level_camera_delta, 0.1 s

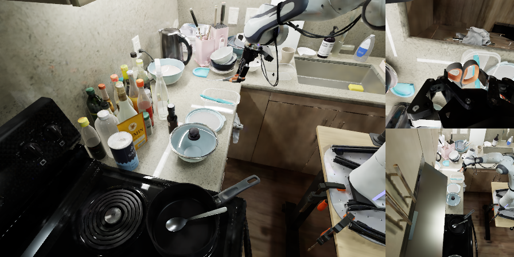R 233 555 962, -25 97 1, -13 -2 -99, 70. Camera 686, 0 69 72, 100 0 0

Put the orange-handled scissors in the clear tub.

R504471450496505482460
